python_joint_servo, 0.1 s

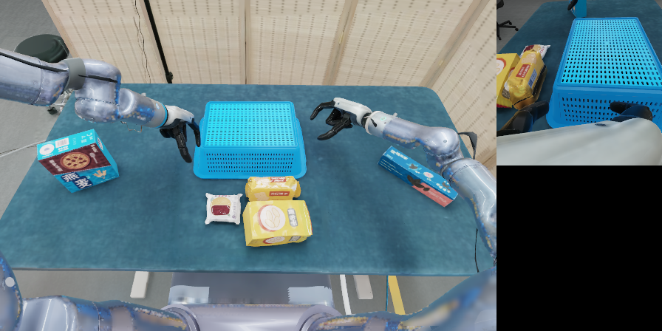R joints 35 -101 82 -51 115 27 -200, 539 -176 133, -15 86 -50, 99 14 -6, 73, tips -7 85 130, -16 145 142, -21 81 86, -34 82 69, -52 82 66. L joints -74 -56 -13 -97 125 -23 -102, 425 157 154, -38 -41 -83, 92 -7 -39, 77, tips -5 79 133, 7 145 145, 16 75 90, 28 82 72, 46 81 66. Camera -4 -2 704, 58 2 -82, 4 -100 0
right.servo_j([0.607, -1.758, 1.424, -0.889, 2.014, 0.465, -3.496])
right.gripper.move(0.073)
right.move_thumb(-0.007, 0.085, 0.130)
right.move_index(-0.016, 0.145, 0.142)
right.move_middle(-0.021, 0.081, 0.086)
right.move_ring(-0.034, 0.082, 0.069)
right.move_little(-0.052, 0.082, 0.066)
left.servo_j([-1.298, -0.971, -0.233, -1.689, 2.188, -0.399, -1.786])
left.gripper.move(0.077)
left.move_thumb(-0.005, 0.079, 0.133)
left.move_index(0.007, 0.145, 0.145)
left.move_middle(0.016, 0.075, 0.090)
left.move_ring(0.028, 0.082, 0.072)
left.move_little(0.046, 0.081, 0.066)

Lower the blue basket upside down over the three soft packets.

right.gripper.move(0.080)
right.move_thumb(-0.007, 0.085, 0.129)
right.move_index(-0.016, 0.144, 0.142)
left.servo_j([-1.244, -0.979, -0.132, -1.532, 2.053, -0.121, -1.708])
left.gripper.move(0.083)
left.move_index(0.007, 0.144, 0.145)
